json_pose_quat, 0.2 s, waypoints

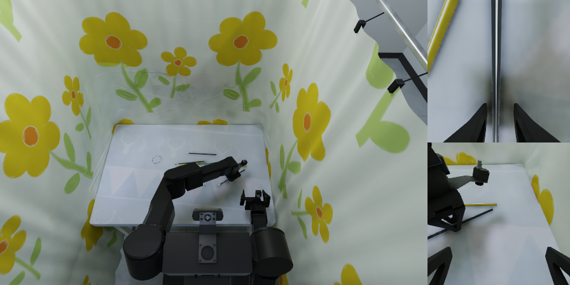R 333 -227 104, 94 0 -35, 0 -100 -2, 99. L 451 -121 16, -1 -6 -100, -84 -55 4, 27. Camera -105 -10 1269, 54 -1 -84, 0 -100 1
{"right": {"position": [0.333, -0.227, 0.104], "rotation": [0.007, -0.823, 0.006, -0.569], "gripper": 0.099}, "left": {"position": [0.451, -0.121, 0.016], "rotation": [0.030, 0.879, -0.475, 0.010], "gripper": 0.027}}

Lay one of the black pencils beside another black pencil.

{"right": {"position": [0.330, -0.227, 0.104], "rotation": [0.005, -0.823, 0.000, -0.568]}, "left": {"position": [0.460, -0.123, 0.026], "rotation": [0.030, 0.878, -0.478, 0.019], "gripper": 0.029}}
